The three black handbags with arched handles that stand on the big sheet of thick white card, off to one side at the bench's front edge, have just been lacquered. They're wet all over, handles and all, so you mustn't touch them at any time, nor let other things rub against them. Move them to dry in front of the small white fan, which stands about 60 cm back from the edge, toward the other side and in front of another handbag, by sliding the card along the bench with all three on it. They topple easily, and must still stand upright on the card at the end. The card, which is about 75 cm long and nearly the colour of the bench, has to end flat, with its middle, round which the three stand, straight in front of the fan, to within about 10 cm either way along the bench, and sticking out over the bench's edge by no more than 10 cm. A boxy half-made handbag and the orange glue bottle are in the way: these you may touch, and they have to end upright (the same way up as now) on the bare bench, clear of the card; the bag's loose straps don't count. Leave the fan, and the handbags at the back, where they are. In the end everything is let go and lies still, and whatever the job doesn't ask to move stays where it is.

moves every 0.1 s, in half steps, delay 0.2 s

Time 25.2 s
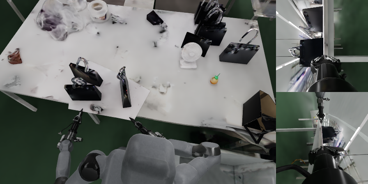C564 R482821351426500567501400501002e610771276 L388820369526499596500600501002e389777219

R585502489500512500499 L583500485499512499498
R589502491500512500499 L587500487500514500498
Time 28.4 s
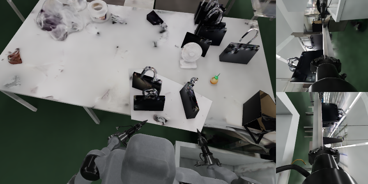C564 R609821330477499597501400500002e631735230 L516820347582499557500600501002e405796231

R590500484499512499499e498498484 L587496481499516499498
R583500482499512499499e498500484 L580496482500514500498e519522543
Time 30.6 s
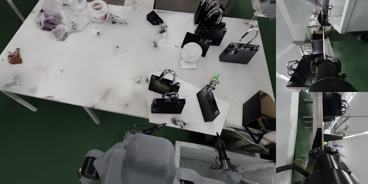C564 R644822325492500600500400500018e630736228 L550819340591498540502600500018e416805249

R497498500 L497504503
hold
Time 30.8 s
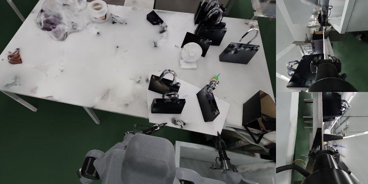C564 R643821324492500600501400500034e630735228 L550820340591499540501600501034e416805249

L497502503
L497504503
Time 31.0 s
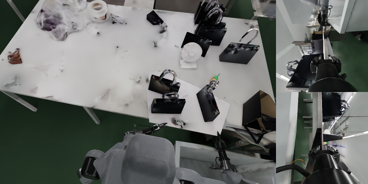C564 R643821324493500600501400500034e630735228 L550820340591499541501600501034e415805248

R500498492 L486502498
R501498482 L474502492
R503502467 L454502484
R503502459 L441500477
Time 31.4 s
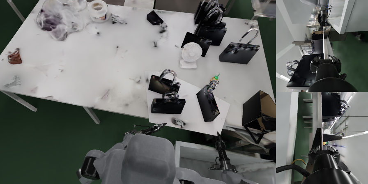C564 R643821323493499600501400499034e630735228 L548820339591499541501600501034e413804247

R505502455 L437502473
R507500455 L439500475
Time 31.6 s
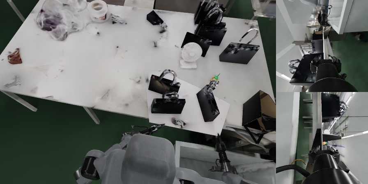C564 R643821319492499600501400499034e630734227 L542820337591499541501600501034e409802245

R506502464 L450500480
R505502474 L463500484
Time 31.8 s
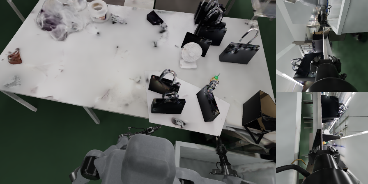C564 R644821314492499600501400499034e630734227 L536820334591499541501600501034e404799242

R504500487 L481498493
R504500496 L493498499e489494506
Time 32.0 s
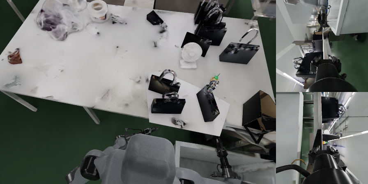C564 R644821311492499600501400499034e630734227 L533820332591499541501600501034e401797241

L499496501
hold
